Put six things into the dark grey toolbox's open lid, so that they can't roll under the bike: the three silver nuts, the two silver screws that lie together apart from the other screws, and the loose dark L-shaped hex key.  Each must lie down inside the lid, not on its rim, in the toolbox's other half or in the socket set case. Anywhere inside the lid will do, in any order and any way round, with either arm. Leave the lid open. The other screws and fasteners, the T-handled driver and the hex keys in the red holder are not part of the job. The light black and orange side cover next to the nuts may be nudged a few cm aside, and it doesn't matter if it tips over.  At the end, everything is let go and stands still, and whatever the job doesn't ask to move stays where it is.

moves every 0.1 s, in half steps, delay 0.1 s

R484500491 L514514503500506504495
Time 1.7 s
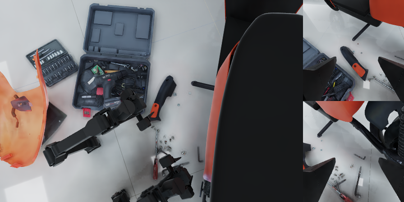C580 R541739221563566540553501415087 L499733290567562541551502414087

R469500481 L528526507498512508495
R446500465 L553550511496524516491
R427500455 L570564514496532520491
R412500444 L584578517495538525486
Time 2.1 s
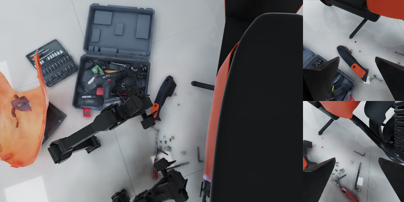C580 R531738215563566540553501415087 L508743292565570529537504407069

R405500440 L589582517494540527491
R410502443 L591584518493542526485
R417502447 L591582518493542526492
R432500458 L586586518494542527484
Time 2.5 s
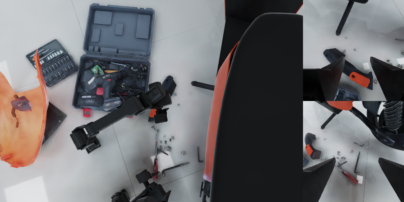C580 R513738203564566540552500415087 L526760296557582507509503400043

R443500466 L583588519494542527494
R461500476 L573590517495532522491
R473500483 L561588518497520519500
R487500490 L546576516499508513500
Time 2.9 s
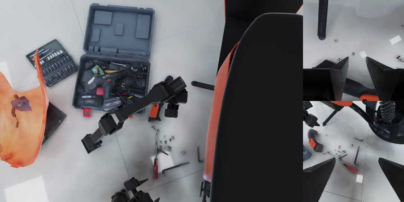C580 R504737197565565540552500415087 L541779299543590492487498401030

R495498497 L534564512501504510500
L520544509503500506500
L513532505
L507514504
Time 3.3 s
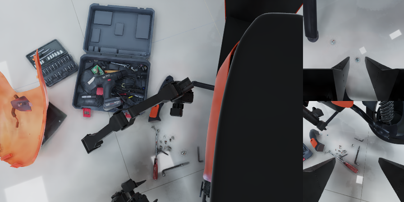C580 R503737197565564541553500415087 L545789301537593493485498401031

L503504502
hold
hold
L497514498500500504500
L491530495
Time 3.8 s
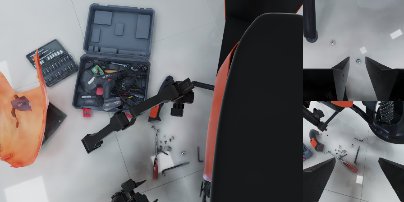C580 R503737197565564541553500415087 L545791301537593493485498401031

L490542494501500507500
L490548494501500507500
L494542494
L495542497502500505500
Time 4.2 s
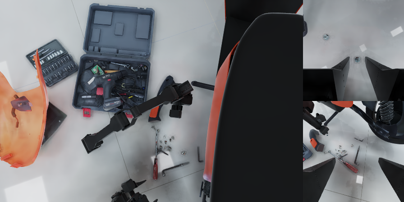C580 R503737197565564541553500415087 L543800300533594493485498401031

L498528499
L500518500
L500514500
L500514500
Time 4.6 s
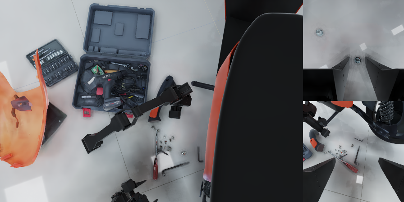C580 R503737197565564541553500415087 L543803300531595494485498401031

L500512500501500503469
L500510500501500503469
L499510493499502502484
L497510496499500502493
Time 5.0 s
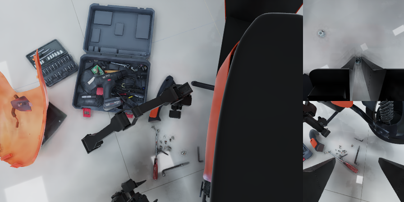C580 R503737197565564541553500415087 L543803300532595495485500401009

L497510496496500503493
L497510496496500503493
L497510496
L497510496
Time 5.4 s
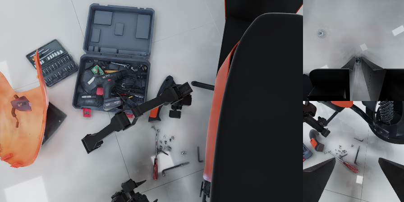C580 R503737197565564541553500415087 L543803300532594494485499401009

L497510496
L497510496
L497510496
L497510496
L497510496
L497510496
L497510496
L497510496
L497490496500500500493
L496470495499500497493
L494434494498500495493
L496398495500500488493
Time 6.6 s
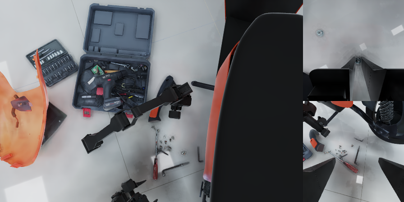C580 R503737197565564541553500415087 L543798299533594493485498401009

L484388521500492484493
L472396542500486484493
L456438579501472487493
L447474603502462488493
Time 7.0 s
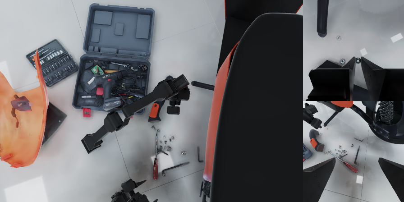C580 R503737197565564541553500415087 L538778307543590497495499400009

L442496612503458490493
L440500616503456490493
L443496615503458490493
L443496615503458490493
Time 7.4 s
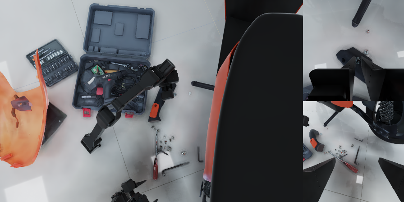C580 R503737197565564541553500415087 L526778330548587513525501403009

L440496613503458490493
L436498611503456490493
L431498608504452489493
L426498605504450489493
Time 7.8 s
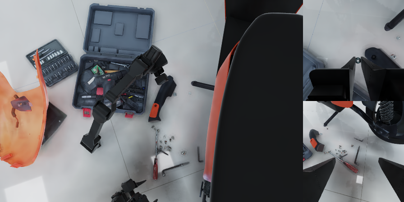C580 R503737197565564541553500415087 L513778352547583529553500415008

L420500599502454492493
L414498597500458496493
L409498586500462500493
L401498580499462502493
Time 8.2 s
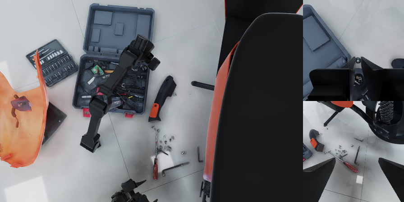C580 R503737197565564541553500415087 L496778371538582544576499435008

L392500571499462502493
L388500561497462501493
L386506558497458501493
L388510557497454501493
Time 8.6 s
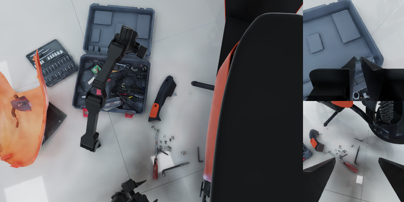C580 R503737197565564541553500415087 L474778384524583551591499458008

L411536549499466502493
L434556541496480503493
L470576529495494502493
L493576521
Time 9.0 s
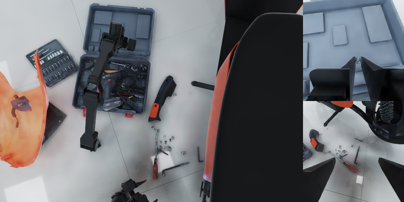C580 R503737197565564541553500415087 L459789392513584552597500476008

L505562512497500501493
L505548507
L503530504
L499526502
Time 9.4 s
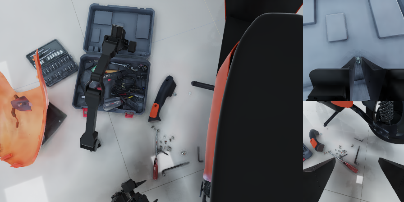C580 R503737197565564541553500415087 L461799394513585551597500475008

L500514500500500500525
L500506500500500500525
L500500500500500500521
hold
